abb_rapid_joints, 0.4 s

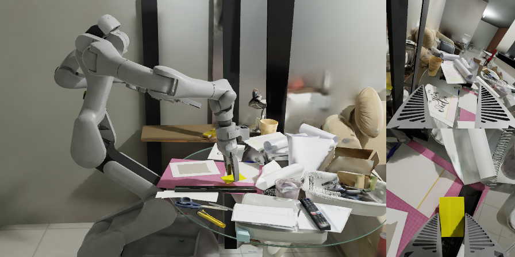R joints 11 -38 -98 -84 122 -59 -38, 538 -119 58, 15 8 -98, 48 -88 0, 55. L joints 141 -18 -8 -167 -18 31 -11, 359 252 245, 94 -1 -35, 12 -93 34, 119. Camera 541 -1764 865, -10 93 -34, 99 10 0
T_ROB_R: MoveAbsJ [11.0,-37.8,-98.4,-83.7,122.5,-59.2,-37.5], vmax, fine, tool0;
T_ROB_R: g_MoveTo 55.3;
T_ROB_L: MoveAbsJ [140.8,-18.2,-8.3,-166.8,-17.8,30.6,-11.4], vmax, fine, tool0;
T_ROB_L: g_MoveTo 118.9;

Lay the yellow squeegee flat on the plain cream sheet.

T_ROB_R: MoveAbsJ [9.3,-21.3,-98.0,-75.6,129.0,-53.5,-45.6], vmax, fine, tool0;
T_ROB_R: g_MoveTo 14.8;
